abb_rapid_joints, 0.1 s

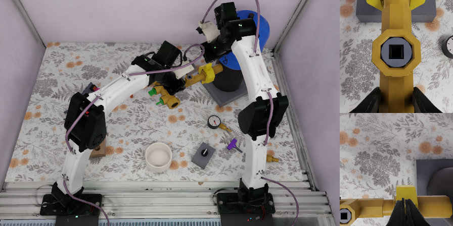R joints 14 123 137 -76 -8 -15, 483 -166 252, 42 25 -87, 50 -87 0, 0. L joints -40 125 115 -45 12 17, 407 -77 167, 29 -52 -80, -87 -49 0, 28. Camera -161 4 956, 49 -4 -87, -1 -100 4
T_ROB_R: MoveAbsJ [14.0,123.1,137.2,-75.8,-8.2,-14.6], vmax, fine, tool0;
T_ROB_R: g_MoveTo 0.0;
T_ROB_L: MoveAbsJ [-39.5,124.8,115.2,-45.5,12.4,17.2], vmax, fine, tool0;
T_ROB_L: g_MoveTo 28.0;

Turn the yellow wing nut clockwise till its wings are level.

T_ROB_L: MoveAbsJ [-39.6,126.0,116.5,-45.7,12.6,17.4], vmax, fine, tool0;
T_ROB_L: g_MoveTo 0.0;
